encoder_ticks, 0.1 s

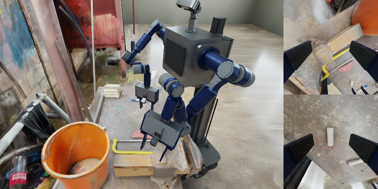R joints -43 99 18 -88 44 107 45, 243 -32 78, 0 1 -100, 61 -79 -1, 79. L joints -117 -100 98 -132 16 144 -37, 387 402 211, 27 1 -96, 62 -77 16, 86. Camera 582 817 820, -28 -78 -56, -94 34 0
1555,3170,2254,1046,2546,3264,2555,79,722,907,3166,541,2226,3683,1625,86

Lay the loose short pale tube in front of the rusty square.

1547,3166,2248,1041,2541,3259,2562,80,722,907,3166,541,2226,3683,1625,86
